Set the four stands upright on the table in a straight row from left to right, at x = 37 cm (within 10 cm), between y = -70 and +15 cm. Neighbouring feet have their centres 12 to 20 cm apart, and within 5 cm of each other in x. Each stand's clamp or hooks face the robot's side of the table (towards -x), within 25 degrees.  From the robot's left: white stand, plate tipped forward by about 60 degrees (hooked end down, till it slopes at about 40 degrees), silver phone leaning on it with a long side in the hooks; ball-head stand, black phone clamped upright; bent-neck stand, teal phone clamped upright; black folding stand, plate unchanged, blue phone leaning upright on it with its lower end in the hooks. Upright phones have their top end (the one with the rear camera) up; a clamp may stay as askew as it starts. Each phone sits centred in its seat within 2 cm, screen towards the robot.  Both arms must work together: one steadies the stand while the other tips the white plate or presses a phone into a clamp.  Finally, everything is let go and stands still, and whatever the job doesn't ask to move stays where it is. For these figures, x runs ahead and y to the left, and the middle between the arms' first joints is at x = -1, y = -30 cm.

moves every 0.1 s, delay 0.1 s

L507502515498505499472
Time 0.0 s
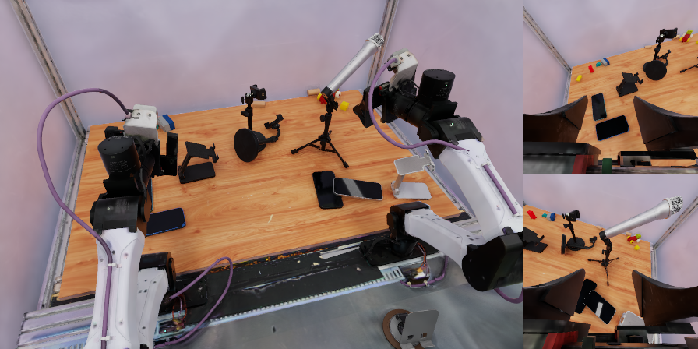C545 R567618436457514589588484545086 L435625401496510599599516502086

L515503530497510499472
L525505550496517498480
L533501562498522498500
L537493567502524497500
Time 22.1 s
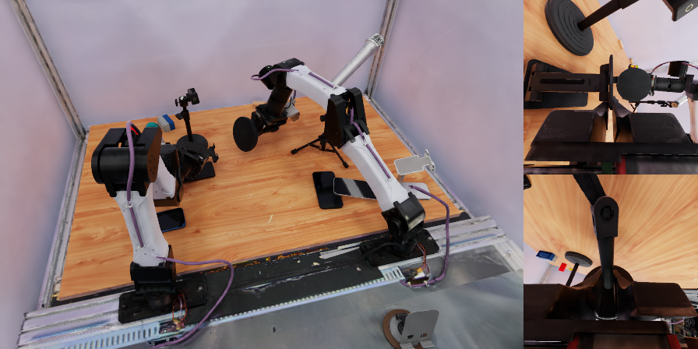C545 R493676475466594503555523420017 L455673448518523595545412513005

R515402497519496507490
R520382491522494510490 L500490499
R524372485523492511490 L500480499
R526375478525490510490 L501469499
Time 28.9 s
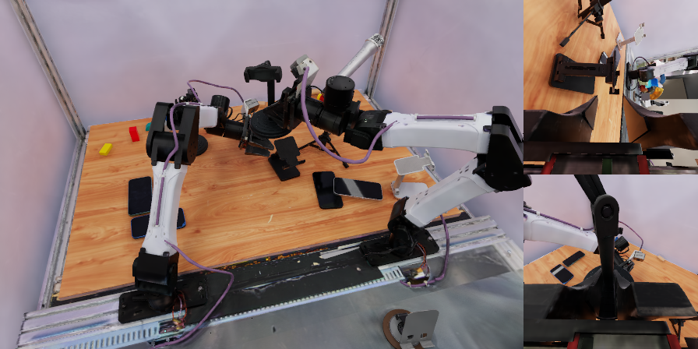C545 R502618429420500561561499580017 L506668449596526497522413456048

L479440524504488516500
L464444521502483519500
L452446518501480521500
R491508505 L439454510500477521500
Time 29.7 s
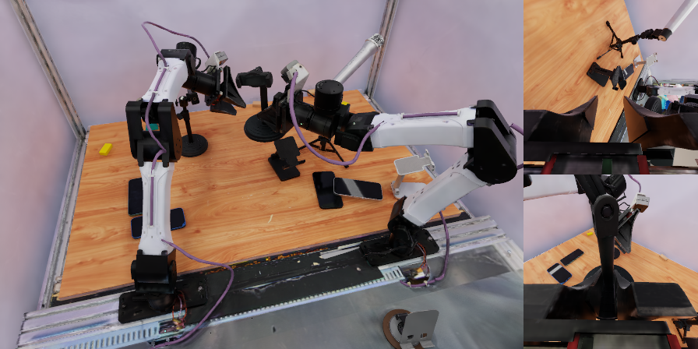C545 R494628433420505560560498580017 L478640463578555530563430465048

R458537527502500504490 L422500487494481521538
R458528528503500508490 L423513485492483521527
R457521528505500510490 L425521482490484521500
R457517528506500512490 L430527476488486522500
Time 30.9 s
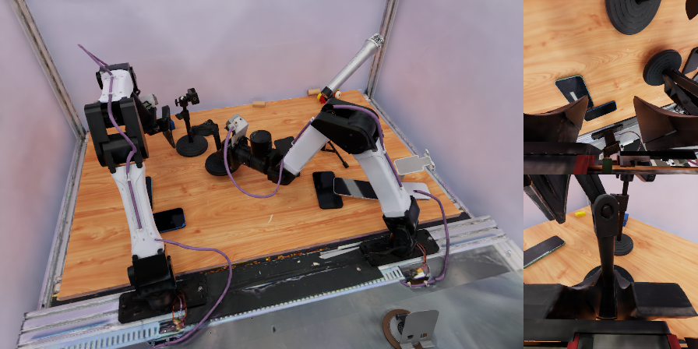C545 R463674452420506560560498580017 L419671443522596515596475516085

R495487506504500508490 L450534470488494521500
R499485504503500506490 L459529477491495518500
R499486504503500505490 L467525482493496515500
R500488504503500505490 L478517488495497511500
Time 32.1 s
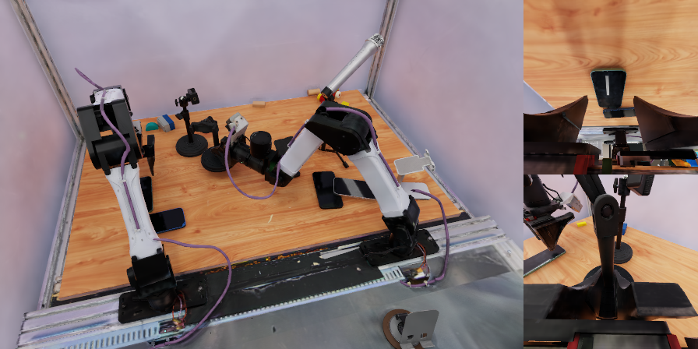C545 R461671454420498560560499580017 L404683434501600503597498522085

R500502499
R500502499
R500502499
R500502499
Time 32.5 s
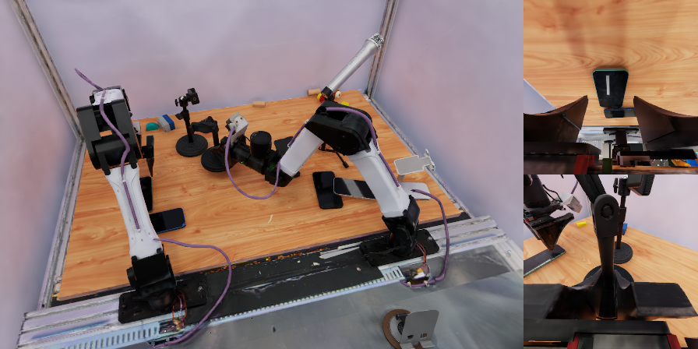C545 R461671454420498560560499580017 L404683434501600503597499523085

R500502500
R501502500
R500502499
R501510499 L501508500
R501517499 L500515500
R501517499 L500515500
R502520498500499499490 L499514503
R502517498 L499512505
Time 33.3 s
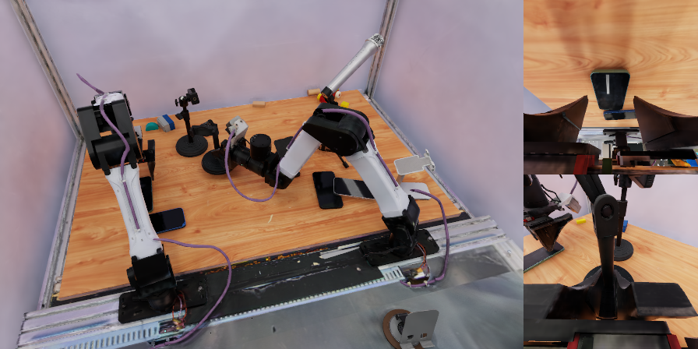C545 R462676454420500560560499580017 L404686433501600502597499523085

R502511498 L499512504
R502509499 L500513503
R502509499 L500514502
R502508499 L500513502
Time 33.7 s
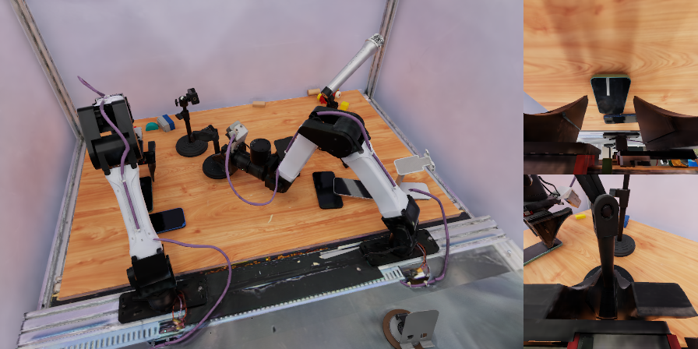C545 R461679453420500560560499580017 L404689434500600503597499523085

R502508499 L500514502
R502509499 L500515502
R502508500 L501517501
R502506500 L501516500
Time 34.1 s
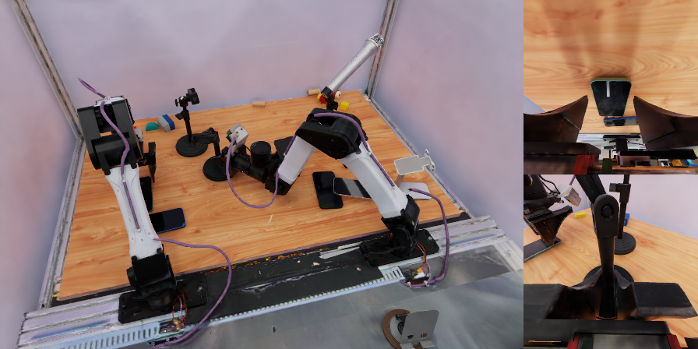C545 R462681453420500560560499580017 L403690434500600505597499523085

R502503500 L501514500
R502503500 L501512500
R502503500 L501511499
R502503500 L502509499
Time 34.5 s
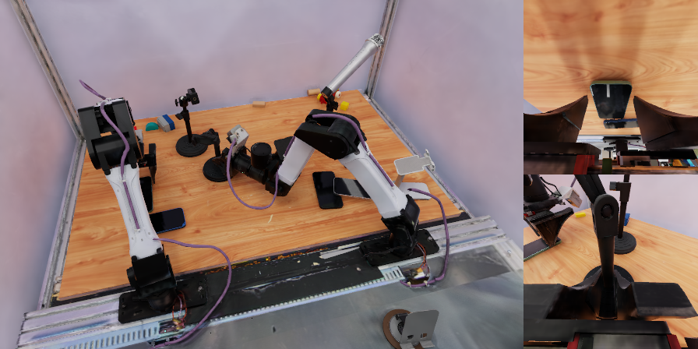C545 R462681453420499559559499580017 L403692434500600504597499523085

R502503500 L501506499
R502502500
R502503500
R502503500
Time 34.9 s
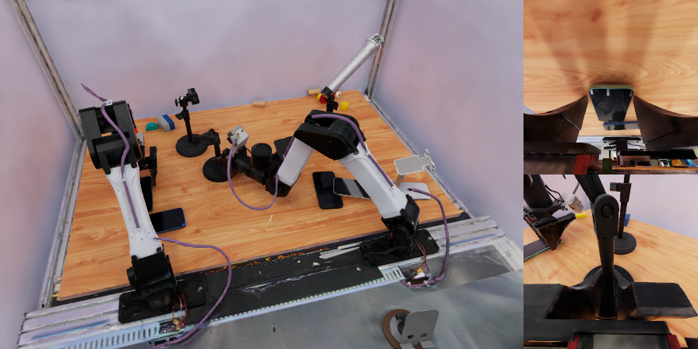C545 R462681453420498559559499580017 L403694434501600503597499523085

R502502500
R501502499
R501503499
R501502499
R501503499499500499528 L501499500500499499460
R501503499499500499528 L500499500500499499460
R501503499499500499525 L500499500500499499460
R501513499497500494500 L500499500500500500460
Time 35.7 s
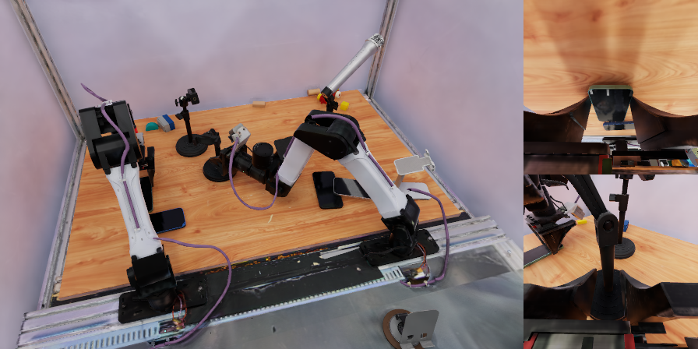C545 R461678454420493559559500580043 L403694434501600503597499523071

R502518499496500493500 L501499500500500500460
R502519499496500492500 L501499500500500500460
R510513493496500493500 L501489500
R518508488496500493500 L501479500
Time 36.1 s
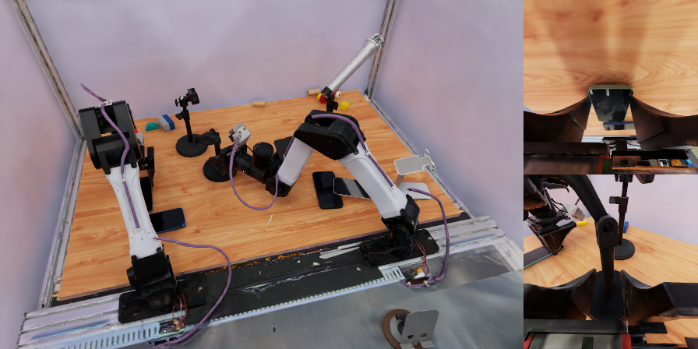C545 R462678453420493559559499580044 L403694434501600503597499523071

R524498482497500495500 L501468500
R524484481 L500458502
R520475481495499503500 L506452504508502498490
R518473482489499506500 L514448503514505497490
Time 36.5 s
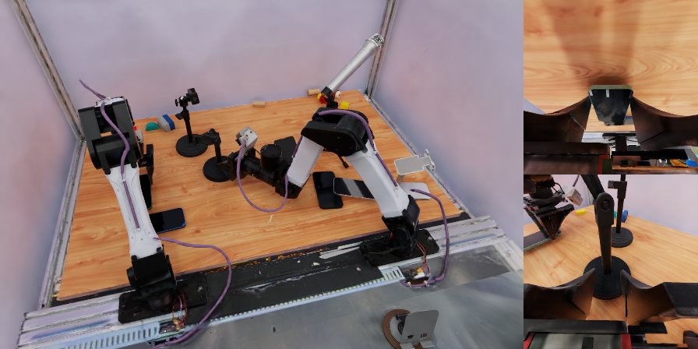C545 R471679448420500559559499580044 L403689434501600502597498524071

R511476487483497509500 L523450500520507494490
R507481491477496510500 L528450500525509494490
R503490495474494510500 L530457505529511493490
R504499498471494508500 L529464511532512493490
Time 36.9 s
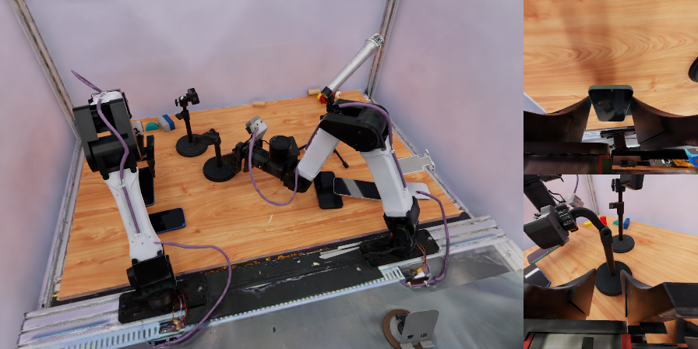C545 R473668445418498557556517581044 L410678430509598516597488519071

R504502500470493507500 L530469514533513493490
R502501499469492507500 L530471515534513493490
R500496499470492509500 L529469516535513494490
R498492499470492510500 L529467518536513494490
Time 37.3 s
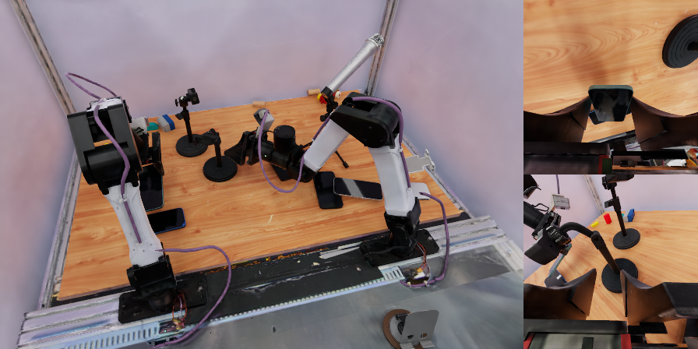C545 R475668447416506553551542576044 L419675428519591536597477508071

R496487500471492511512 L529465518537513494490
R496483501471491511512 L529464518538513494490
R496481501471491511509 L530463516538513494490
R497480501471491511500 L529462515538513494490
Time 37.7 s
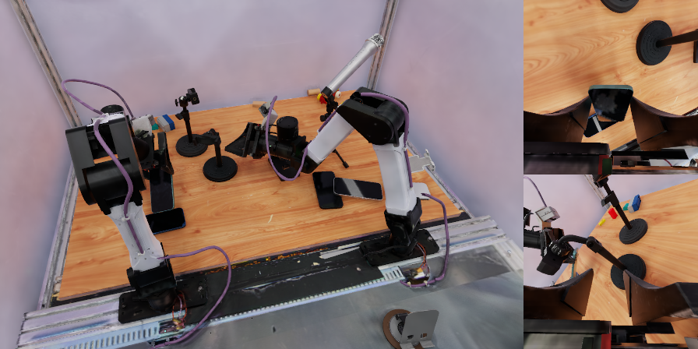C545 R476666449413509548543562566055 L427672427528580553595470495071

R497479498471491510500 L529460515539514494490
R497479495471491510500 L529458514539514494490
R496477493471491509500 L529456512539514494490
R495475491471491509500 L529454510539514494490
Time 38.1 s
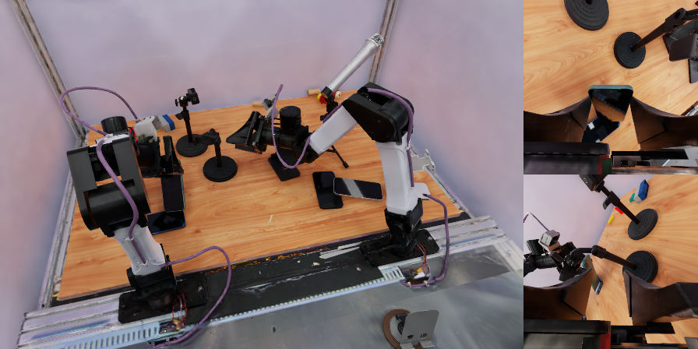C545 R476662450409511540532581550055 L435669426539563568592466479071

R492474489471491509500 L529452507539514494490
R491473488471492509500 L528450504539515494490
R486474485471492508500 L528448501539516495490
R483475484472492507500 L528446498540516496490
